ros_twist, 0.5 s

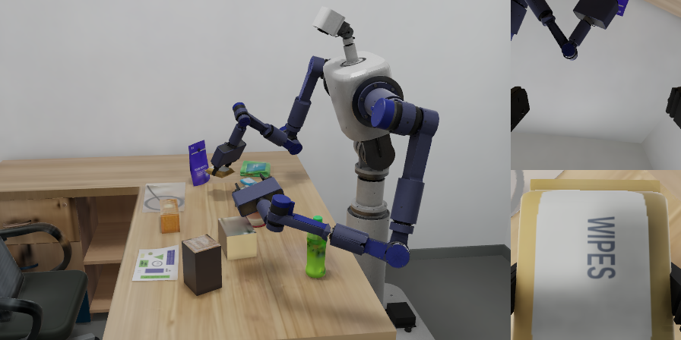R 477 -377 128, 34 -36 -87, -70 -71 1, 68. L 400 142 274, 16 -98 10, 94 12 -31, 81. Camera 562 1773 913, -10 -93 -34, -99 11 0

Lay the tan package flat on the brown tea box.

right_twist: {linear: {x: -0.040, y: 0.044, z: 0.014}, angular: {x: 0.00, y: 0.00, z: 0.00}}
right_gripper: {position: 0.064}
left_twist: {linear: {x: 0.000, y: 0.000, z: 0.000}, angular: {x: 0.00, y: 0.00, z: 0.00}}
left_gripper: {position: 0.082}
